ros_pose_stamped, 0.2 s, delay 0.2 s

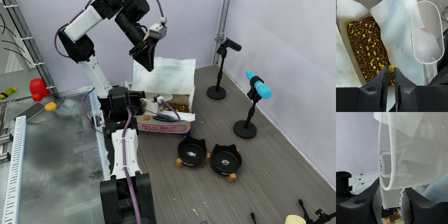R 85 111 285, 47 84 -28, 2 -33 -94, 28. L 185 136 375, 45 -54 -71, -72 -69 7, 7. Camera 8 -529 843, 24 65 -72, 94 -34 0
right_pose: {position: {x: 0.0850, y: 0.1108, z: 0.2847}, orientation: {x: -0.790, y: 0.132, z: -0.204, w: 0.563}}
right_gripper: {position: 0.0277}
left_pose: {position: {x: 0.1848, y: 0.1357, z: 0.3749}, orientation: {x: 0.857, y: -0.351, z: 0.333, w: 0.178}}
left_gripper: {position: 0.0066}

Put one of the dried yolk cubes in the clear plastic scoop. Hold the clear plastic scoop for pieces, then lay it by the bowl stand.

right_pose: {position: {x: 0.0847, y: 0.1167, z: 0.3147}, orientation: {x: -0.759, y: 0.135, z: -0.200, w: 0.605}}
right_gripper: {position: 0.0000}
left_pose: {position: {x: 0.1847, y: 0.1357, z: 0.3748}, orientation: {x: 0.857, y: -0.350, z: 0.333, w: 0.178}}
left_gripper: {position: 0.0000}
